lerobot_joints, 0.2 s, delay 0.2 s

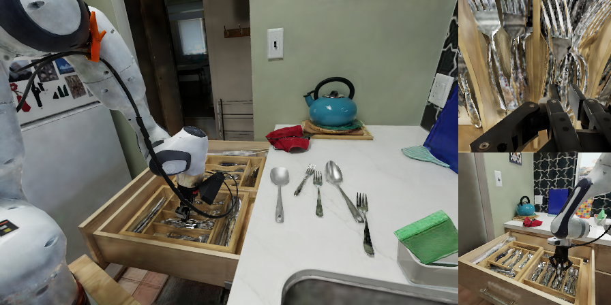R joints 6 10 1 -148 34 152 -135, 407 75 -145, -9 24 -97, -94 -35 0, 18. Camera 6 -451 398, 72 55 -43, 57 -82 -8
{"j1.pos": 6.0, "j2.pos": 10.5, "j3.pos": 1.0, "j4.pos": -148.4, "j5.pos": 33.5, "j6.pos": 152.1, "j7.pos": -134.6, "grip.pos": 21}

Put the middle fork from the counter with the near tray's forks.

{"j1.pos": 6.0, "j2.pos": 4.2, "j3.pos": 0.0, "j4.pos": -149.7, "j5.pos": 28.8, "j6.pos": 147.6, "j7.pos": -129.0, "grip.pos": 21}
